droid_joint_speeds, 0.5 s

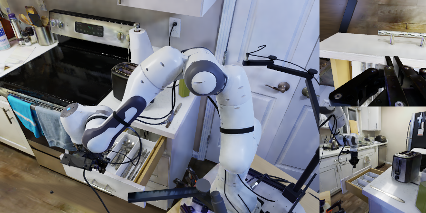R joints 17 20 28 -116 -12 123 117, 397 370 -4, -13 -14 -98, 89 41 -18, 8. Camera -222 630 863, 56 -54 -63, -69 -73 1

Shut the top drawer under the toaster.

[0.33, 0.31, -0.17, 0.14, -0.42, 0.12, 0.46, 0.91]
